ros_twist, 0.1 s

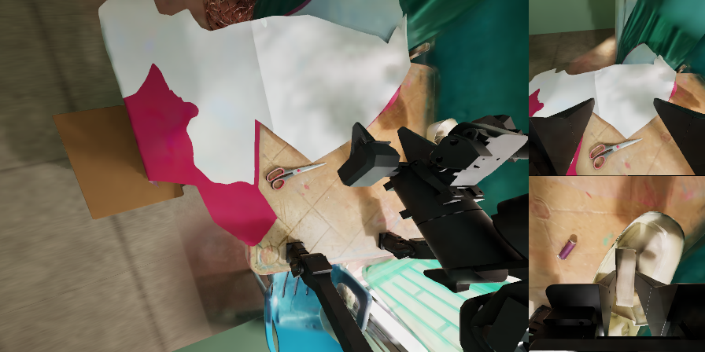R 361 -232 154, 8 -10 -99, 70 -70 13, 22. L 354 195 299, 79 -2 -61, -1 -100 2, 86. Camera 298 445 515, -7 -25 -97, 2 -97 25

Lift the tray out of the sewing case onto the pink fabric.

right_twist: {linear: {x: 0.013, y: 0.043, z: -0.274}, angular: {x: -0.03, y: -0.05, z: 0.00}}
right_gripper: {position: 0.000}
left_twist: {linear: {x: 0.000, y: 0.000, z: 0.000}, angular: {x: 0.00, y: 0.00, z: 0.00}}
left_gripper: {position: 0.086}
